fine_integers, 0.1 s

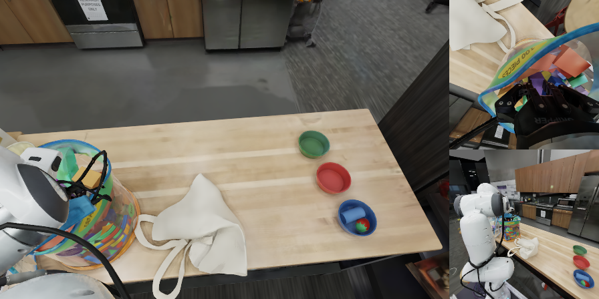R 525 313 222, 14 6 -99, -40 92 1, 31. Camera 229 -10 826, 51 -14 -85, -27 -96 0
52452,31288,22229,-6067,29328,532,3080

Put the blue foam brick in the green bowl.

52378,31248,22889,-6055,29331,531,30
